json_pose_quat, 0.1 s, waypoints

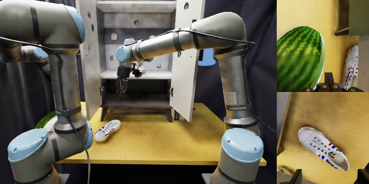R 436 103 251, -8 20 -98, -94 -35 0, 87. L 482 432 235, 13 -45 -88, 0 -89 46, 0. Camera -457 -2 532, 96 -1 -28, -1 -100 1
{"right": {"position": [0.436, 0.103, 0.251], "rotation": [0.061, -0.818, 0.565, 0.091], "gripper": 0.087}, "left": {"position": [0.482, 0.432, 0.235], "rotation": [0.234, 0.970, 0.016, 0.065], "gripper": 0.000}}

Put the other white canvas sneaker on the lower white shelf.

{"right": {"position": [0.407, 0.163, 0.106], "rotation": [0.012, -0.971, 0.177, 0.163]}, "left": {"position": [0.482, 0.431, 0.235], "rotation": [0.233, 0.970, 0.015, 0.068]}}
